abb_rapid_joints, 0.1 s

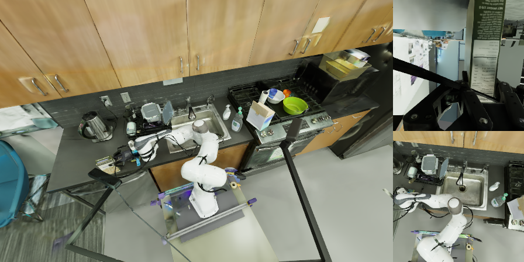R joints -37 94 78 -134 12 188 -112, 401 532 247, -1 99 -15, -100 -1 1, 36. Camera -347 190 1269, 59 -25 -77, -39 -92 0
MoveAbsJ [-36.5,93.9,77.6,-134.2,11.5,188.4,-112.1], vmax, fine, tool0;
g_MoveTo 35.7;

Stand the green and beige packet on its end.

MoveAbsJ [-36.3,93.6,77.0,-134.0,11.5,187.8,-112.1], vmax, fine, tool0;
g_MoveTo 75.8;
